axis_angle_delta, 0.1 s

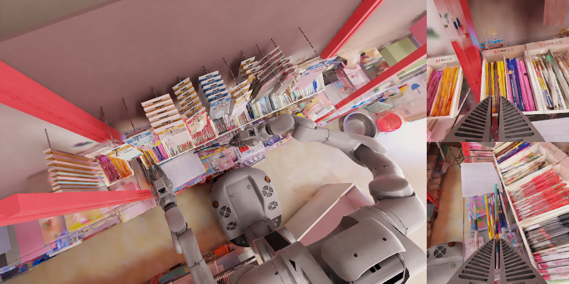R 426 20 308, 19 60 -77, 98 -19 9, 5. L 478 443 325, 91 13 -41, 6 -98 -18, 13. Camera 251 209 1310, 21 -10 -97, -41 -91 0

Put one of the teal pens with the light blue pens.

right position: -1.2 -3.2 0.6; rotation: 0.51 -0.20 -0.84 12.0; gripper: 0.0
left position: 0.0 0.0 0.0; rotation: -0.94 0.19 -0.29 0.1; gripper: 1.3
